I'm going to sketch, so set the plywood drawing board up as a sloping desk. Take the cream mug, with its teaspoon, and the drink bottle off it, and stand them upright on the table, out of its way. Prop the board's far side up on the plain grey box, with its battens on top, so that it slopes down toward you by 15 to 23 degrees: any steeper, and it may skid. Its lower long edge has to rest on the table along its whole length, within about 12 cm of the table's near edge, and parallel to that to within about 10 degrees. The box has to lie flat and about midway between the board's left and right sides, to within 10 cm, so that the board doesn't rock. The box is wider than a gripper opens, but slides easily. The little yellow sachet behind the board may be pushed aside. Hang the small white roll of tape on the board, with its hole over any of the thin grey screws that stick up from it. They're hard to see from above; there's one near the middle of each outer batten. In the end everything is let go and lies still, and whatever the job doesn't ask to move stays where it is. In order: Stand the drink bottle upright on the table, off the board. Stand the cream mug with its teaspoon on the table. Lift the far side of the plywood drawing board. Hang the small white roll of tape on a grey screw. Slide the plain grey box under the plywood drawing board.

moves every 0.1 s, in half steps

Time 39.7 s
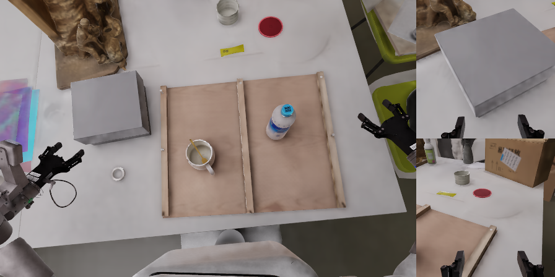C574 R596674317454527585588499548070e585659192 L382677293525558577596498470070e413661178

R494496497500498500490 L515500499500506502463
R487492495500496500490 L531500496500514502463
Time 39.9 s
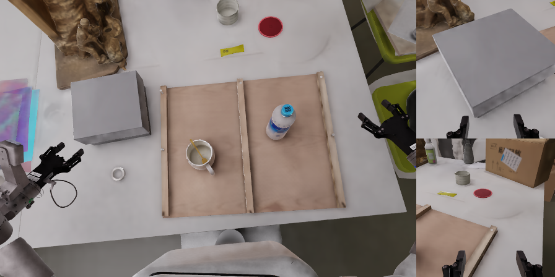C574 R595674317453527584587499549064e585659192 L384677293527558577595498468050e412660178

R473486491498490500493 L563502492497528506475e465468471
R464480487496486497500e523482484 L584504490495538507493e450456464
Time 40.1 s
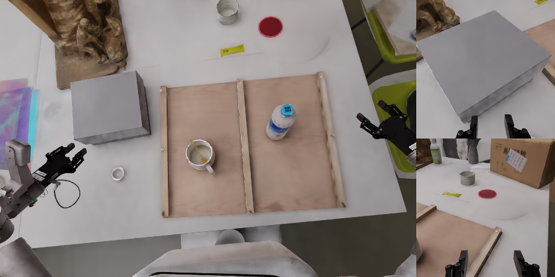C574 R592672316450527582586499552061e586658191 L390677292534559573591500458035e409657176

R452472483496482497500e530474481 L601510483492546511500
R443470479495480495500 L607510484494550511500
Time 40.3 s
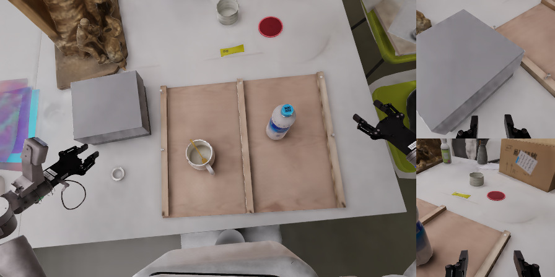C574 R588669314446529579582499557061e589655189 L401677291543562565583502444035e404653174

R436468475495478495500 L611506485496550509500e440454496
R432464474496476497500 L611506485496550509500e428446504
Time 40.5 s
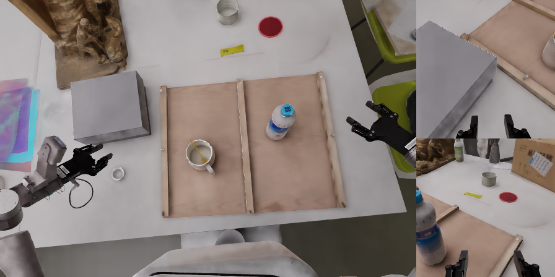C574 R581665312440531574577499563061e591653188 L412677290552564557572504430035e399649174

R432462474496476497500e541466490 L610510481491550513500
R433462477497476495500e549460491 L609508483494550511500
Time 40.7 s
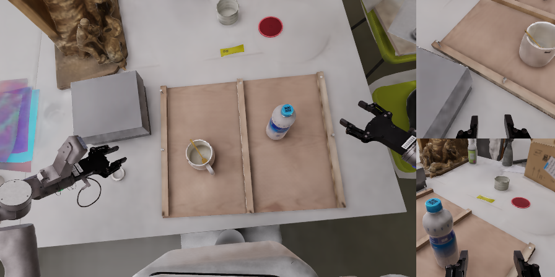C574 R576662310436531570574499568061e593652188 L420678288557567548562504421035e393646175

R429472476495476495500 L611504487496550509500
R427472480494478497500 L609504487496550509500e423442571
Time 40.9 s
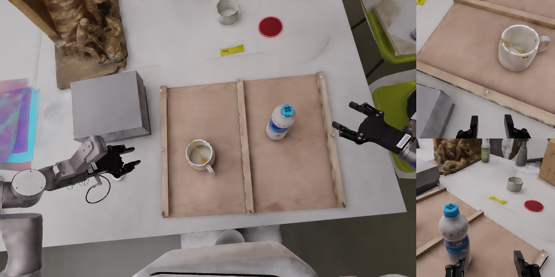C574 R568658308430534563566499575061e598648188 L434679287564569534544504410035e387642183

R423476487494480497500 L609500487496550511500e422434589
R420480492496482497500e533478517 L603506482495552513500
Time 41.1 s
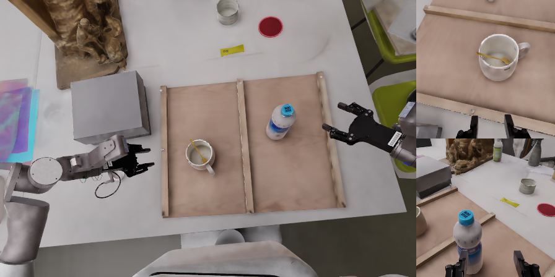C574 R560656307426536558562500579061e600647189 L445679285565573521527504404035e380637191

R423484499498486498500e531482518 L609502485496552511500
R425496500498488498500 L608500491496550509500e498510624
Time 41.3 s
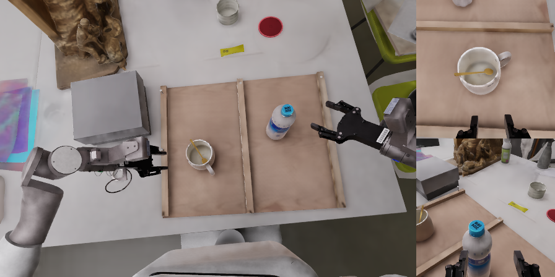C574 R553655307424537554558500581061e603645191 L456680282565575507509502400035e378637203

R436496504500490498500 L603496494498546508500e513514623
R446496504500492500500 L593498494498544508500
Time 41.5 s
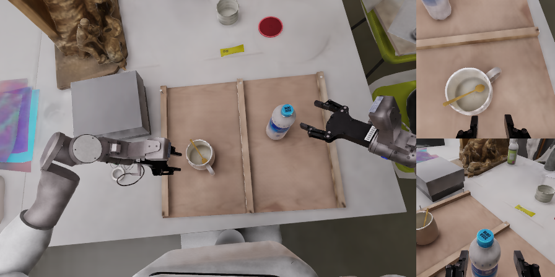C574 R547655307423537552556500583061e604646193 L465681281563577496493501400035e380639214

R463498503 L572498496499532506500
R473498503498498500500 L551498500499522504500
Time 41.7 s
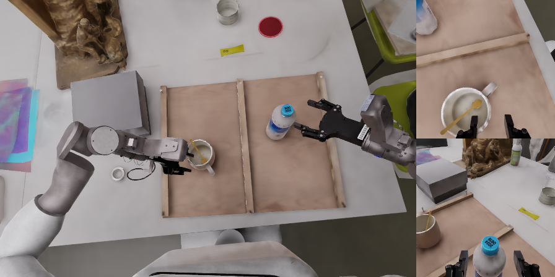C574 R543655307422537551555500583061e604646195 L472680281561578489483500401035e382640222

R485498501 L522500500500512502500e501484537
R494498501 L508498502
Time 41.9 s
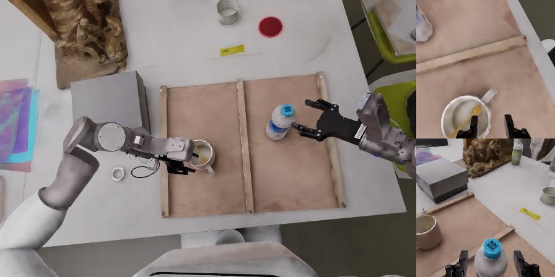C574 R542654307422537551555500584061e604646195 L474680281561578487479500402035e382638226

hold
hold
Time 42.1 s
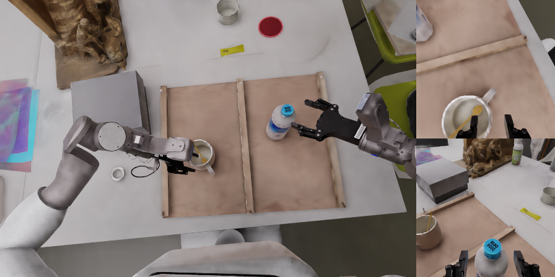C574 R542654307422537551555500584061e604646195 L474680281561579487479500402035e382638226

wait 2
R493510507 L500516500
R485518515 L504532501
